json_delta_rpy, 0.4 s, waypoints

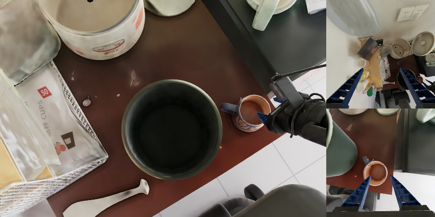R 223 -319 121, 48 11 -87, 13 -99 -6, 56. L 530 214 687, 55 -10 -83, -16 -99 1, 101. Camera 208 13 1126, 15 -10 -98, -53 -85 0

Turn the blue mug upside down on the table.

{"right": {"position": {"x": -27.6, "y": 4.7, "z": -8.0}, "rotation": {"roll": 3.0, "pitch": -14.9, "yaw": 5.3}, "grip": 0.73}}
